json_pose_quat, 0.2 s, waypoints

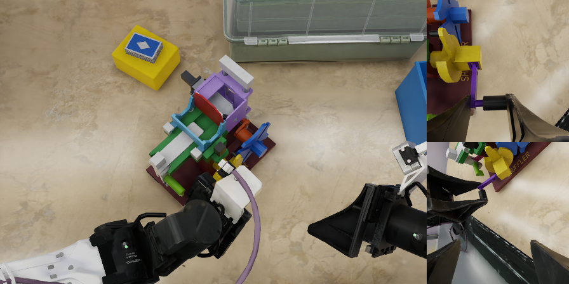R 141 -167 173, 49 73 -48, 21 -63 -75, 89. L 178 -12 108, 58 -58 -57, -70 -71 1, 45. Camera 1 1 849, 38 1 -93, 0 -100 -1
{"right": {"position": [0.141, -0.167, 0.173], "rotation": [0.429, -0.860, 0.016, -0.276], "gripper": 0.089}, "left": {"position": [0.178, -0.012, 0.108], "rotation": [0.179, 0.820, -0.337, 0.426], "gripper": 0.045}}

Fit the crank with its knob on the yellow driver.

{"right": {"position": [0.141, -0.166, 0.173], "rotation": [0.429, -0.860, 0.016, -0.277], "gripper": 0.090}, "left": {"position": [0.181, -0.011, 0.103], "rotation": [0.176, 0.820, -0.333, 0.431], "gripper": 0.000}}
